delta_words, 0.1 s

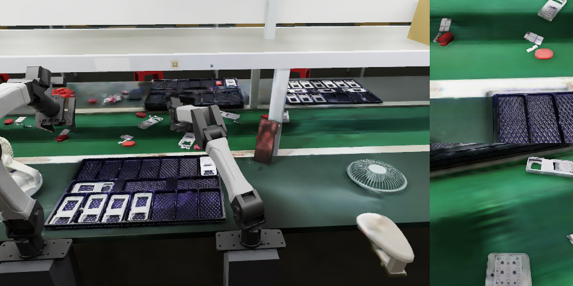R -132 629 1264, 18 50 84, 97 3 -23, 70. L -529 460 942, -2 67 74, 100 -1 3, 73. Camera 677, 0 48 88, 100 0 0

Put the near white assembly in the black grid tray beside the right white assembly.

R right 4 down 3 near 1 cw 1 close 1 L right 0 tipaway 0
